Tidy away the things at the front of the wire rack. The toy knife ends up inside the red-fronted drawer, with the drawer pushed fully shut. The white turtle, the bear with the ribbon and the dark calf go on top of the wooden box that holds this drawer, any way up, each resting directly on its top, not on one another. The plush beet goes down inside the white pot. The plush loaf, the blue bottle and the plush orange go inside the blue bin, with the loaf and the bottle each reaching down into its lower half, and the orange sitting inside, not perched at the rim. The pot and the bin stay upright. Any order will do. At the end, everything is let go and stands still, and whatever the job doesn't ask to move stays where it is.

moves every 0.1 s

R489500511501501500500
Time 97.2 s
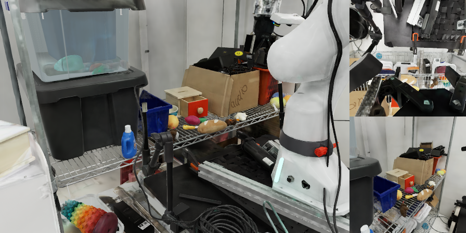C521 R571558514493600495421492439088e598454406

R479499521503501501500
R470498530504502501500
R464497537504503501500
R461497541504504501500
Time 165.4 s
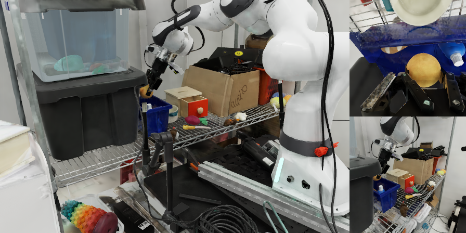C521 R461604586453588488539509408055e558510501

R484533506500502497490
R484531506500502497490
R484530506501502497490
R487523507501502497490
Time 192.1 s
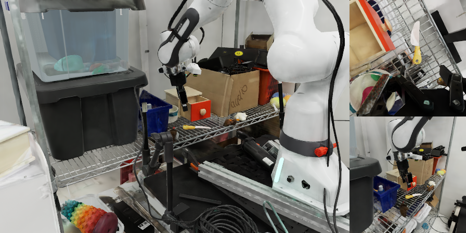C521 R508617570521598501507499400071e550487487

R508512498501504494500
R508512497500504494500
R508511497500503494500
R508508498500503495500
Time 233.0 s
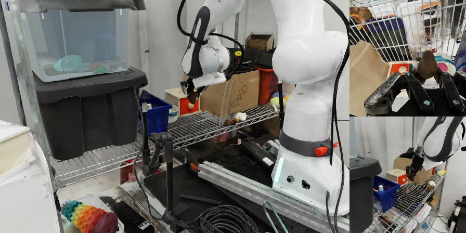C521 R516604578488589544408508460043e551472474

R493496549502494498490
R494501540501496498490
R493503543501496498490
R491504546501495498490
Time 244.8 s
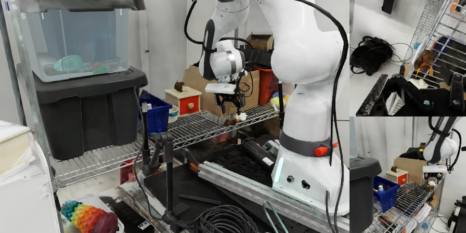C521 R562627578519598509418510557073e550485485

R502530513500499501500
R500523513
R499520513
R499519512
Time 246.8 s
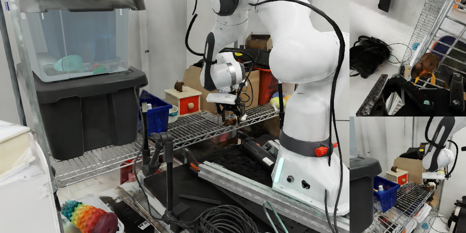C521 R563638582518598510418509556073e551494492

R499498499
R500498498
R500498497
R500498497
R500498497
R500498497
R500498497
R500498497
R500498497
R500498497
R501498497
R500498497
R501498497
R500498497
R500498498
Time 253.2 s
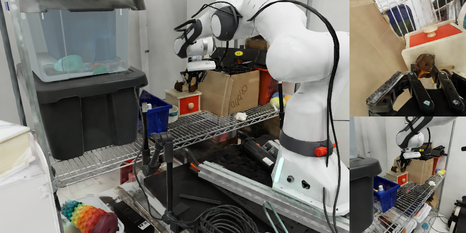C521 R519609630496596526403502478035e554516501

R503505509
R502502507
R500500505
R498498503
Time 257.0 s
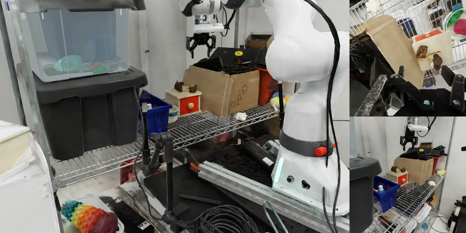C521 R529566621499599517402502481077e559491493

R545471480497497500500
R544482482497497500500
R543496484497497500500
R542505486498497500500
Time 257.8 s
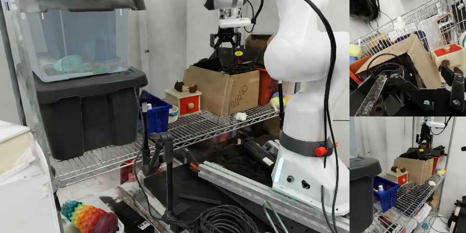C521 R557566611502599511402503482077e569478487

R520521499502497502500
R517523499502497502500
R516526499502496502500
R518531499502496502500
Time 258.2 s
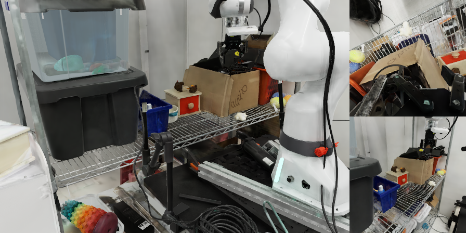C521 R565574608502600509402504482077e571477486

R513524501503497503500
R512527501503497503500
R511530501503497503500
R512536500503497503500
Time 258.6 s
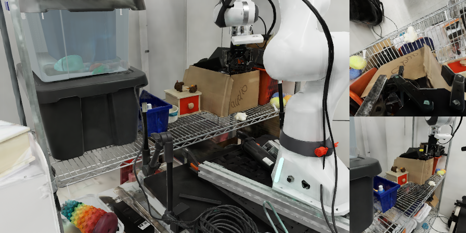C521 R571583605503600509402504481077e572477486

R507528503503497503500
R507531504503498503500
R506535505503498503500
R507542504503498503500
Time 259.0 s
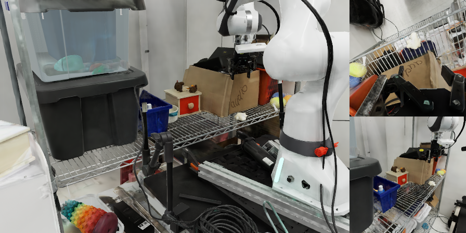C521 R575592601503600508402505482077e573477487

R504535507503497503500
R504538507503497503500
R502539507503498504500
R502542506503498504500
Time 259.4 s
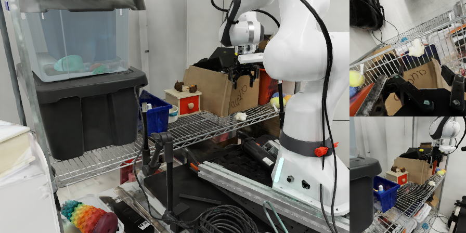C521 R578603598503600507402505481077e573480489

R500535508503498503500
R498533509503498503500
R496528510503498504500
R495526511504498504500
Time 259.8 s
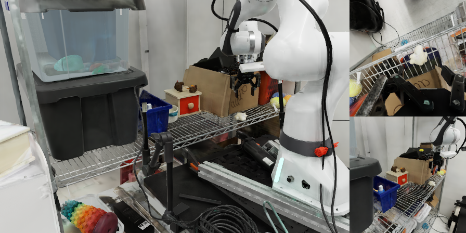C521 R580611595504600506402505482077e573482491

R495523511504498504500
R495521512504498504500
R494518513503498504500
R494516513503498504500
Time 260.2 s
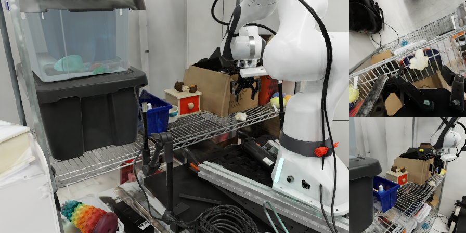C521 R580616593504600506402505482077e573484492

R494515514504498504500
R494515514504498504500
R494515514504498504500
R494513514504498503500
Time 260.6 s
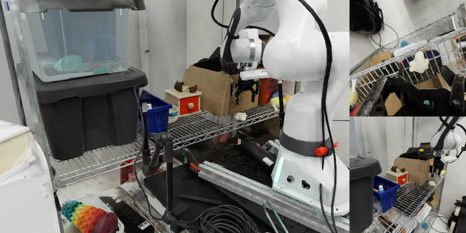C521 R580619593503600506402504482077e573485493

R494510515504498503500
R494508516504498504500
R494506516504498504500
R494506517503498504500
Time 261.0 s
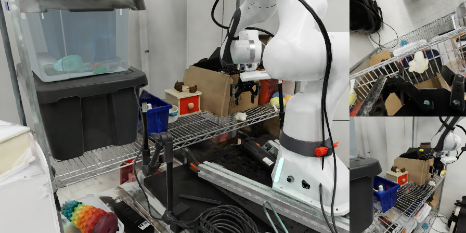C521 R579620593502600507402504481077e574485493

R496506515503498503500
R497505513
R498503510
R499501506
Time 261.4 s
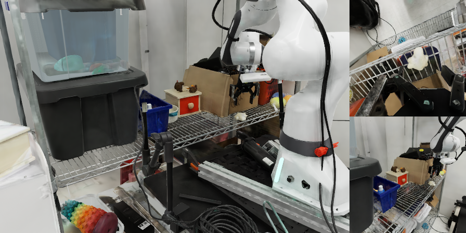C521 R579621596500600510402502480077e575487494

R499500503
hold
hold
R500499498
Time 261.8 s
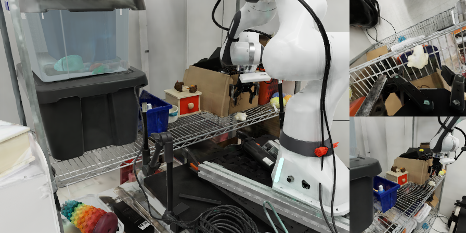C521 R578621597500599510402502480077e575488495

R500499498
R500499498
R500499498
R500499498
R500499498
R500499498
R500499498
R500499498
R500499498
R500499498
R500499498
R500499498
R500514500499499499500
R501526501
R501531503499498499500
R500535506
R500533510501497500500
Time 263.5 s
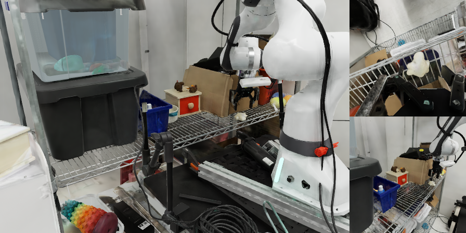C521 R579628595500600507402502479077e574491497

R500529513502497500500
R500524514502498500500
R501520514503498500500
R501517514503499500500
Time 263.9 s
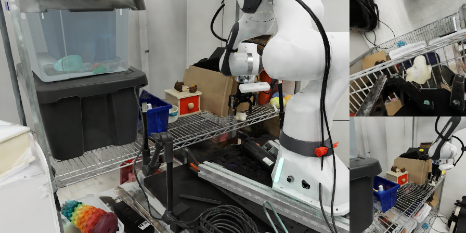C521 R578634595501600506403502477077e574496499

R501515513503499500500
R501514513503499500500
R501513512503499501500
R501512512503499501500
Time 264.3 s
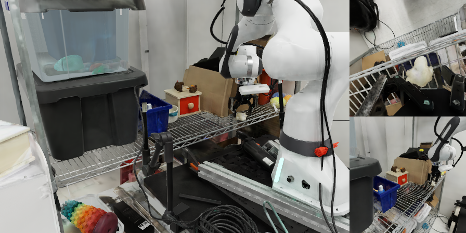C521 R578637596501600505403502476077e574498500

R501511512503499501500
R501511512503499500500
R501509511504499500500
R500508510503499500500
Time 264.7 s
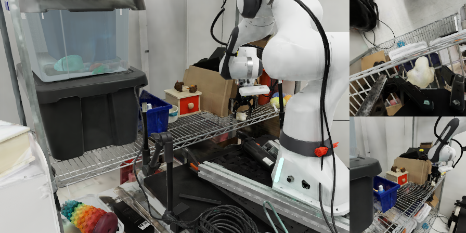C521 R579638596501600505403502476077e574499501

R500507510503499500500
R500506510503499500500
R500506510503499500500
R501506509503499500500
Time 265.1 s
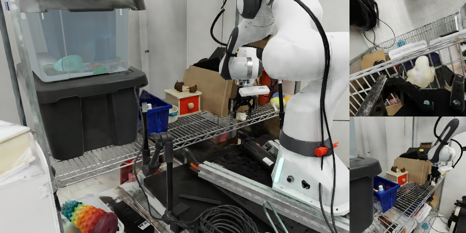C521 R579638597501600506403502476077e574500501

R501506508
R501504506
R501502503
hold
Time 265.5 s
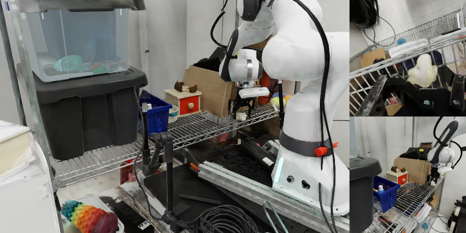C521 R579640598500600508403502475077e575502502

hold
hold
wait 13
R500499499500500500460
R500498499500500500460
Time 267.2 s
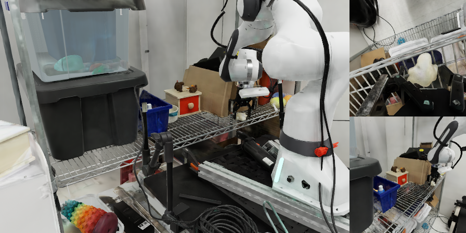C521 R579640599500600508403502475074e575502502

R500499499500500500460
R500499499500500500460
R500499498500500500460
R500499498500500500460
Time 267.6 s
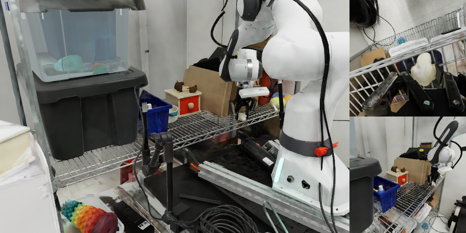C521 R579640599500600508403502475050e575502502

R500499498500500500460
R500499499500500500460
hold
hold
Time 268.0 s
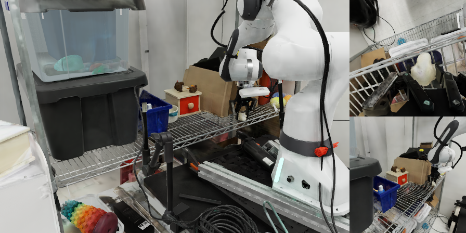C521 R579639598500600508403502475050e575501501

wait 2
R500488500
R500475500
R492468494
R484465488500499500490
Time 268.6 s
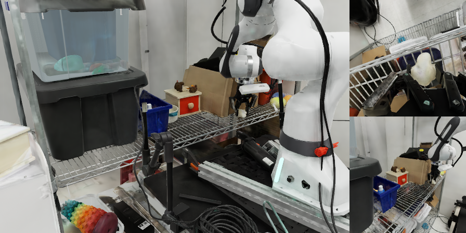C521 R578634599500600510403503475050e575497500

R472468481
R463472477499498499490
R458475476499498499490
R470483481
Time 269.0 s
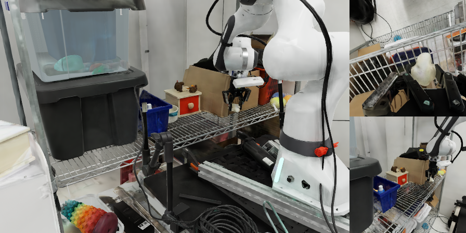C521 R567626594499600510404502471050e571489495

R472483485
R473482488500500499490
R469479489501500498490
R476483492
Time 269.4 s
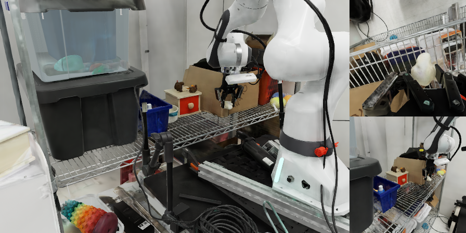C521 R558620591499599510405502469050e568485492

R473481494501500498490
R471480496
R468477498501500498490
R477482498
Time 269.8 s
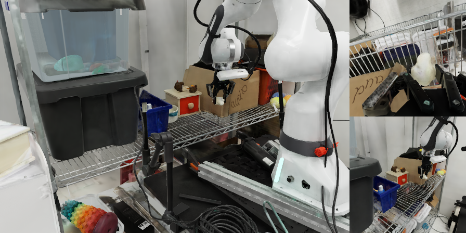C521 R547615590498599513406502466050e564481488

R475481499500500498490
R474480501
R469478502500500498490
R477483503
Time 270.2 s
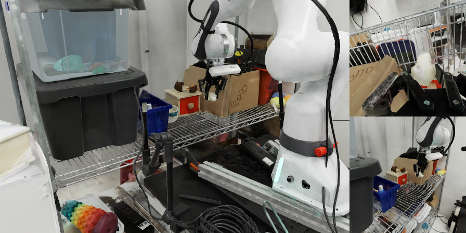C521 R538609590497599515407503464049e562479486

R475482508500500497490
R473481512500500497490
R468478517500500497490
R475483515499501497490
